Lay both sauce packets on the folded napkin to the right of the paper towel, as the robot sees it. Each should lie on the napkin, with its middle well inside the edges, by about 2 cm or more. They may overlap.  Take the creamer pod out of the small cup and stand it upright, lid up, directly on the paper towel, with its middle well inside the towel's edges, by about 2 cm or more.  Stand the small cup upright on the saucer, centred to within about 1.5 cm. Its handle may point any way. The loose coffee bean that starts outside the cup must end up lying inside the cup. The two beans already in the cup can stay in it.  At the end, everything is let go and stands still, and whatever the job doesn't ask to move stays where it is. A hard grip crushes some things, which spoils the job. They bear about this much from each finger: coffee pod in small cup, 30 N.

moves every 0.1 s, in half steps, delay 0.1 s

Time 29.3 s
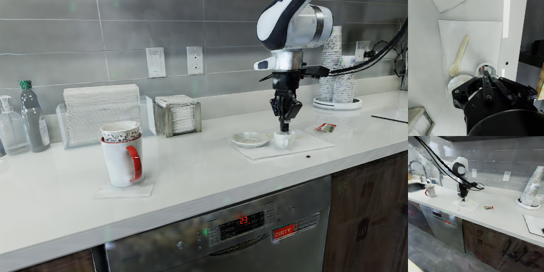C518 R559557436501600495529495404002e588446331

R499398496
R497420494
R496448493
R495476491
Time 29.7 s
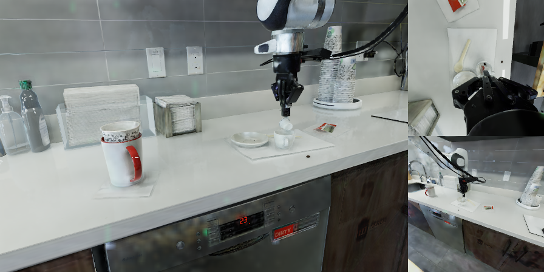C518 R560545437503600496529496404002e588444328

R492492491494500503498
R492496494496500504498
R493496498
R496496501
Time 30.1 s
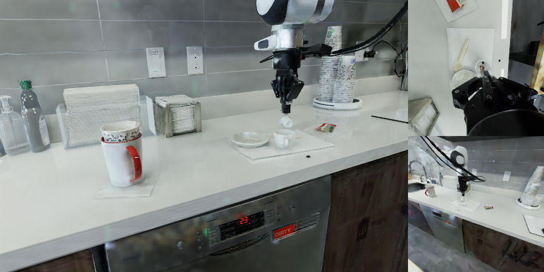C518 R559544436502600495529494404002e588443327

R498498504
hold
R501502504
R500504503
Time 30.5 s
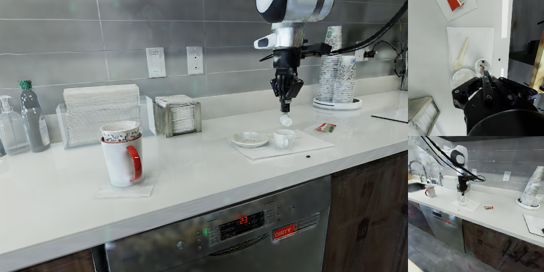C518 R559543436501600494529494404002e588443327

R500504503
R499504501
hold
hold
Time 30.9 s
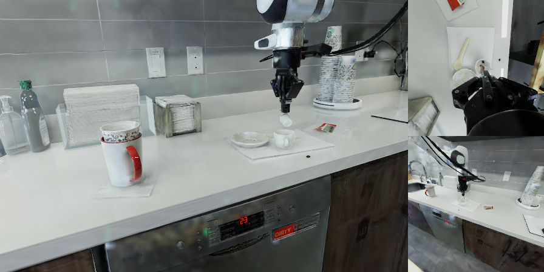C518 R559543436501600494529494404002e588443328

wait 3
R483500491510510496498
R466500480520520492498
R448500466530530488498
R443496449537536484498
